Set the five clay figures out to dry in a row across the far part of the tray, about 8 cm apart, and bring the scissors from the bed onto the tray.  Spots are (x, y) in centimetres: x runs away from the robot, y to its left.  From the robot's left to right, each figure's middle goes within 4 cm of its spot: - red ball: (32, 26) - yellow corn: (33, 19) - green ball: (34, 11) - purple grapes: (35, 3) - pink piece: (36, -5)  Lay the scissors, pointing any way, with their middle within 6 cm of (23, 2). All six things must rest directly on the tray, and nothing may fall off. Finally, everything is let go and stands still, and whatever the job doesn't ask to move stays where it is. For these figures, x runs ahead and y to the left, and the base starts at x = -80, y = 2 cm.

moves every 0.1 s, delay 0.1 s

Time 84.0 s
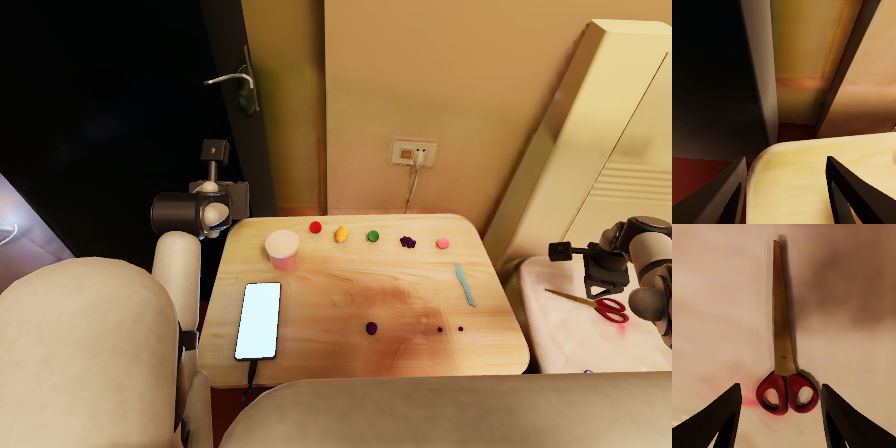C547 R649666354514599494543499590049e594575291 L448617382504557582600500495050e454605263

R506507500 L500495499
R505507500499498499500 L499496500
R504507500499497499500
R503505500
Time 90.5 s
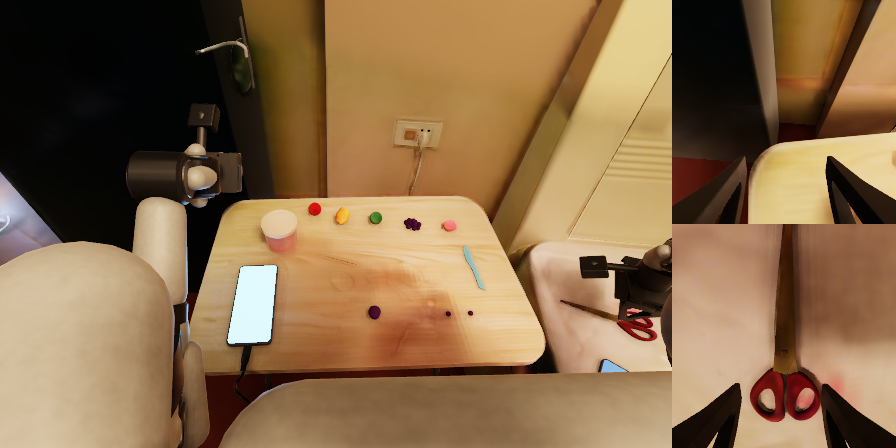C547 R649653335508600496539500592050e606591253 L449601381504557582600500496050e454602268

R497501501
R498501500
hold
hold
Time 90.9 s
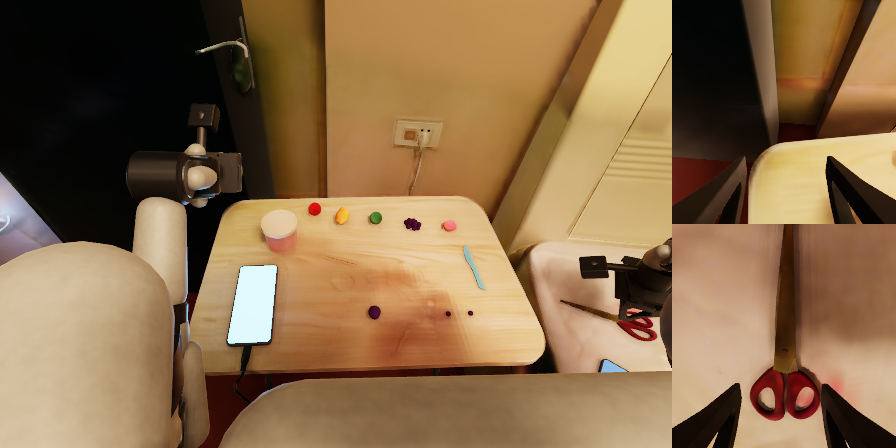C547 R648653335508600497538500592050e607591253 L449601381504557582600500496050e454602268

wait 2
R502509501
R503520501
R503521500
R503513501e504493506
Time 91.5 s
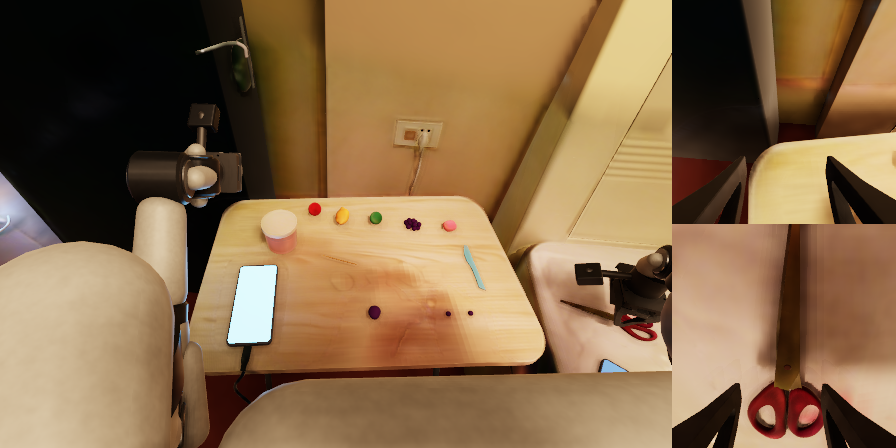C547 R649661333508600495538502592050e607591254 L449601381504557582600500496050e454602268

R503504506e506491506
R504501505
R500500500500500500500 B500500500
R500500500
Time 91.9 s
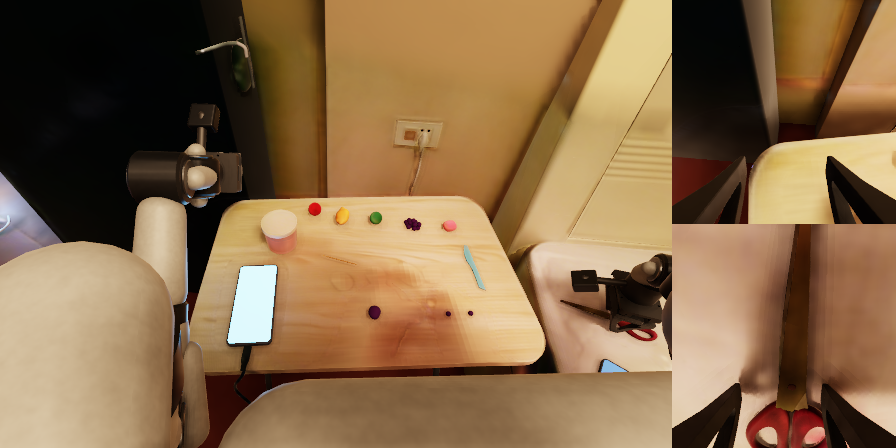C547 R649663334508600496538500593050e607591255 L449601381504557582600500496050e454602268

R501498501
R503499500
R500498501
R500497501501500500460
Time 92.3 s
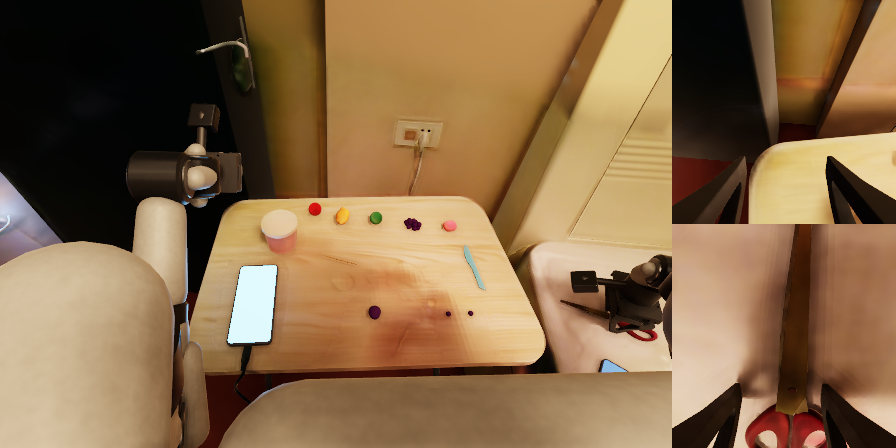C547 R649664334508600496538501593050e607591255 L449601381504557582600500496050e454602268

R500497501501500500460
R501498500500500500464
R501497502500500500481
R500498501500500500482
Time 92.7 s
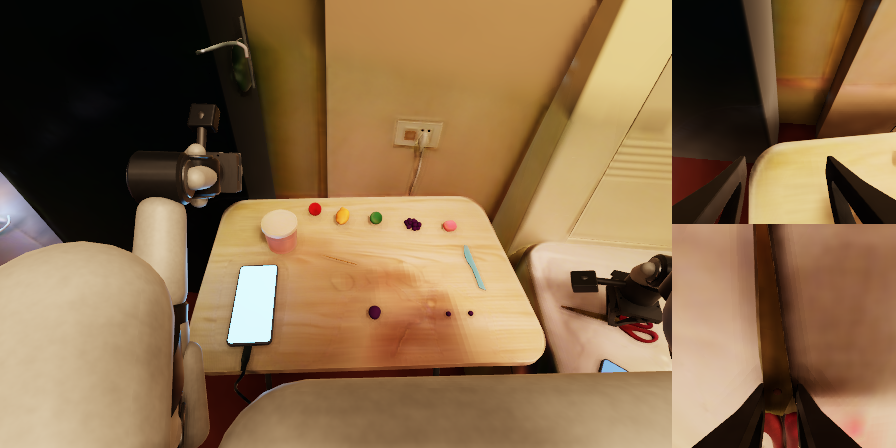C547 R649663334508600496538501593019e607591255 L449601381504557582600500496050e454602268

R500498501500500500482
R500494500
R500490500
R501473500
R501460499
R502472498e512488489
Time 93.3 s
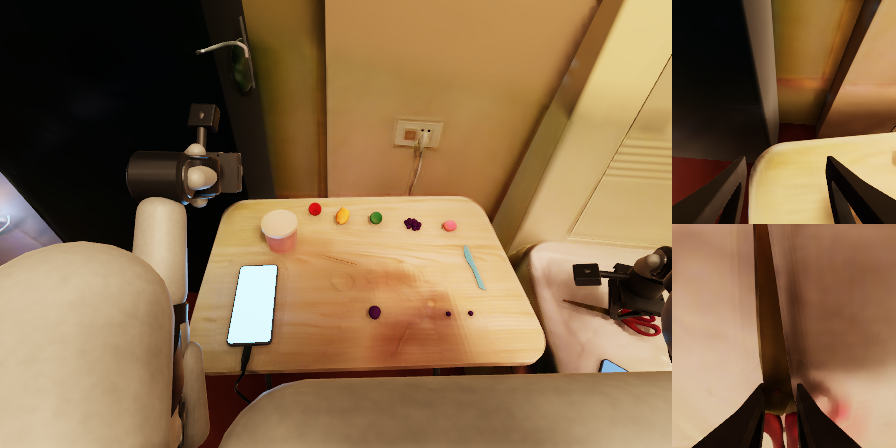C547 R648654335508600497537500593019e608590254 L449601381504557582600500496050e454602268

R502491497e510489494
R500504495
R499504496
R499502498
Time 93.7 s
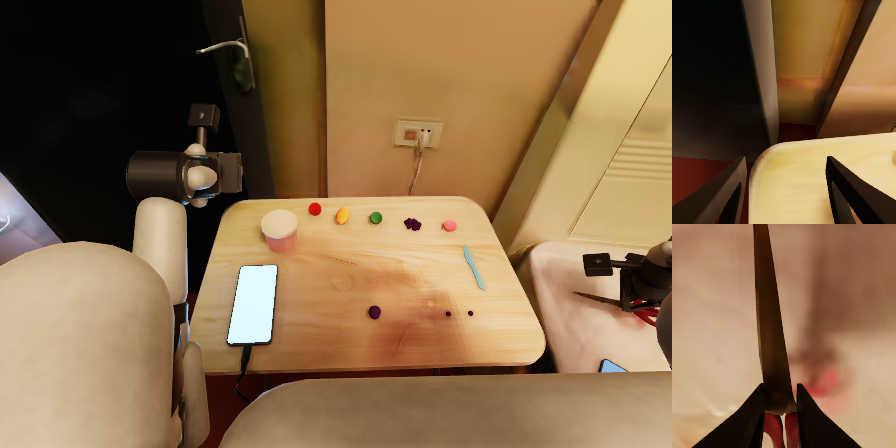C547 R649651335509600496537500593019e610588252 L449601381504557582600500496050e454602268

hold
hold
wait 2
R489490501
R478480503
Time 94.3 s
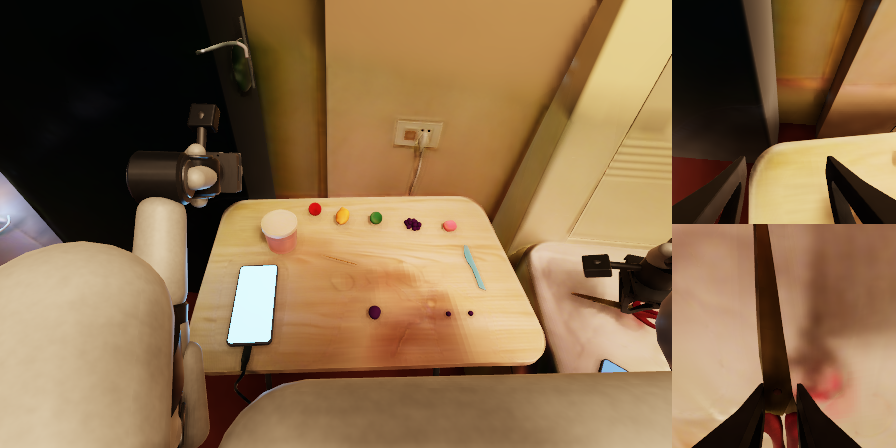C547 R648651335508600497538500592019e610588251 L449601381504557582600500496050e454602268

R468469505
R468465505500499499490e513485490
R464461506500497499490e518478491
R462461503499495499490
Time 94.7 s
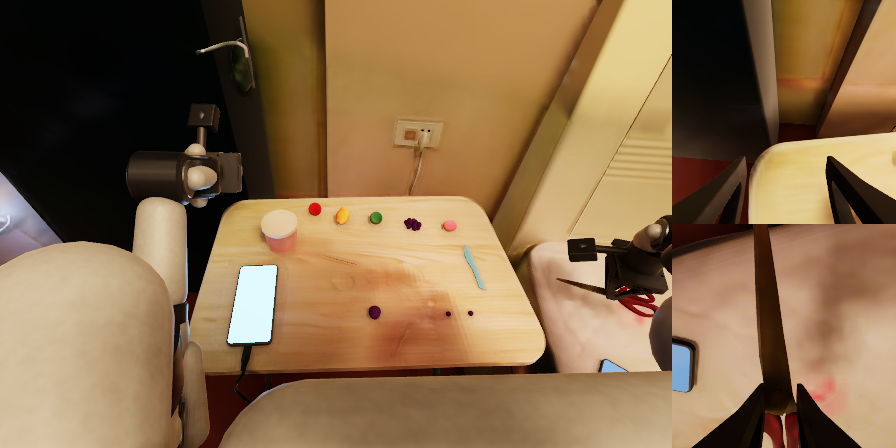C547 R634638337509600498537499593019e613585248 L449601381504557582600500496050e454602268

R457462505499496499490
R455465505499497499490e524459509
R460473505499496499490
R466478507500496498490
